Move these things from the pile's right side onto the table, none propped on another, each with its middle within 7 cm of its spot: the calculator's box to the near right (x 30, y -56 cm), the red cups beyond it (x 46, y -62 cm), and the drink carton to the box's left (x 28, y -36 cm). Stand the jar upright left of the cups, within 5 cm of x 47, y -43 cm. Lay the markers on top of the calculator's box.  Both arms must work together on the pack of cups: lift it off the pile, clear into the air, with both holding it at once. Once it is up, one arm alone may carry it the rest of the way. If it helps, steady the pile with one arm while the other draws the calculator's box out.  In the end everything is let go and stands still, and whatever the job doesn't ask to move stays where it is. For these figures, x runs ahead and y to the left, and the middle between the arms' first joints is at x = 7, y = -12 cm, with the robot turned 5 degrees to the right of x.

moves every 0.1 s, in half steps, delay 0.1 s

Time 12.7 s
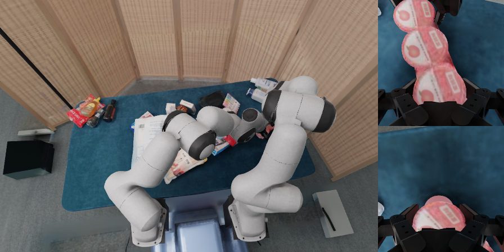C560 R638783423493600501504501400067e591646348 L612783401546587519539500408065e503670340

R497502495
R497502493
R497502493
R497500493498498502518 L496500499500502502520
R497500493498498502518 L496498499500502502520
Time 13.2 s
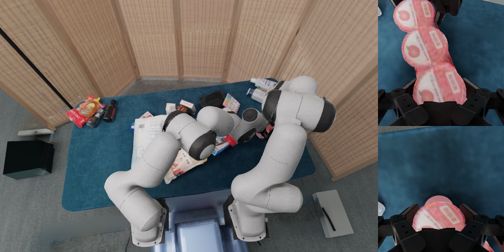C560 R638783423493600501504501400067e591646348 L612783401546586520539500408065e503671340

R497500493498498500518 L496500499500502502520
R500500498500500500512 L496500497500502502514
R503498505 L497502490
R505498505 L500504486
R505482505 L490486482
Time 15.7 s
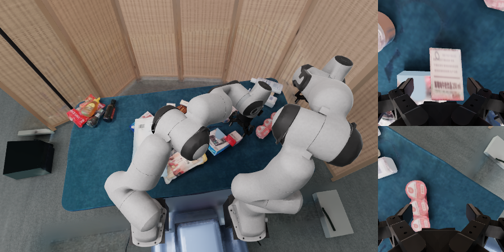C560 R651733408498600501563502422085e587628317 L567766392476595482567503426085e496656335

R497500481 L513490482495494493500
R498500484 L512490484495494493500
R498500486 L512490484495494495500
R498498488 L508492485497496495500
R497496492 L504492488
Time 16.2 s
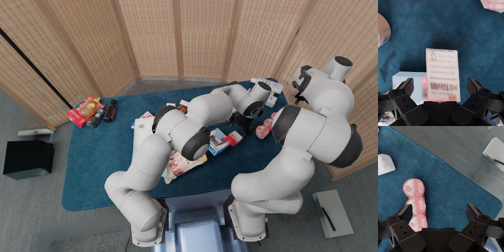C560 R651734406499600499564500423085e587627316 L569766391478596480569501427085e496657334

R498496498 L499492492
L497494495
R501502504 L494496497
R501504504 L492500497
R501504504 L493502495
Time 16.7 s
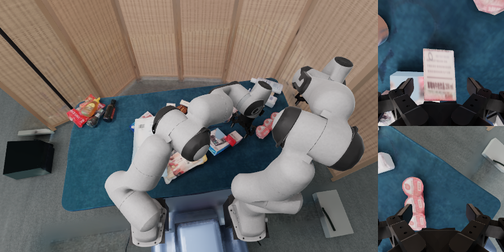C560 R651733405500600500565500424085e586627314 L570765390480596480569500428085e496656334

R501504504 L493502495
R501502504 L496502497
R501502504
R501502504
hold
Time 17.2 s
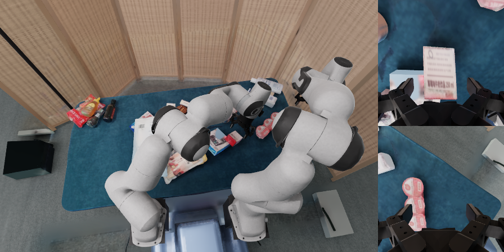C560 R651733406500600500564500423085e586627314 L569765390479596480569500428085e496656334

hold
R504502503
R504502503
R504502503
hold
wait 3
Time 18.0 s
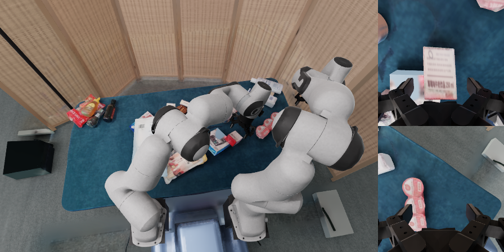C560 R651733406500600500564500423085e586627314 L569765390479596480569500428085e496656334

hold
hold
hold
hold
hold
hold
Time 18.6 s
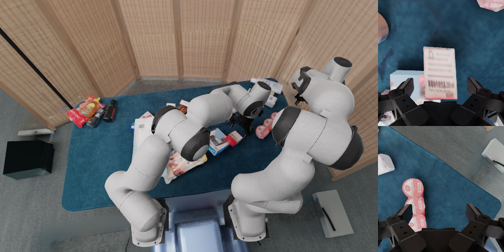C560 R651733406500600500564500423085e586627315 L569765390479596480569500428085e496656334

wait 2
L496512497500494500500
L493524495500490500500
L489538490500490500500
L488548488500490502500
L488554486500492502500
L490558486500492502500
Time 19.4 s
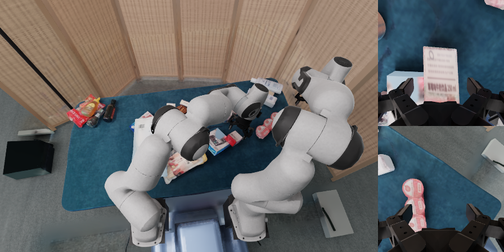C560 R651733406500600500564500423085e586627315 L567770389480596479570499429085e496656334

L494556489500494502500
L495554491500494502500
L499542496502494502500
L502528498502494500500
L504518501
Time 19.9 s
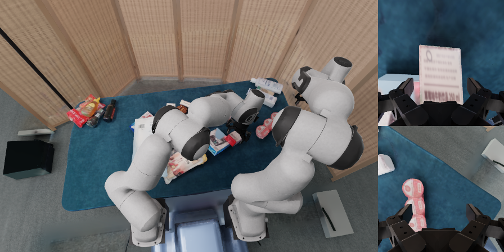C560 R651733406500600500564500423085e586627315 L565777387480596479571499429085e496657335

L504512501
L504510501502494502460
L504510501500494502460
L504510501500496502460
L504510501500498502460
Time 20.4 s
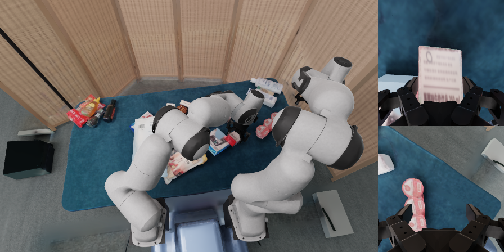C560 R651733406500600500564500423085e586627315 L565777387480596479572500431060e496657335

L504510501500500502460
L504508501500500502460
L504498501500500502460
L504486501
L504468501
L504448501
L504434501
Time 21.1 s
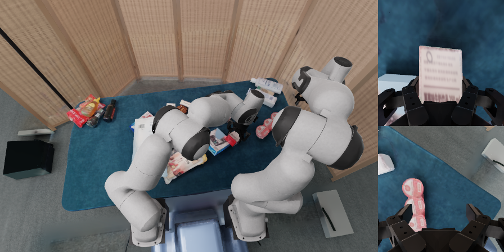C560 R651733406500600500564500423085e586627315 L565776387480596479573500431059e496656334

L502422500
L500430498
L499442496
L497456495
L497466493
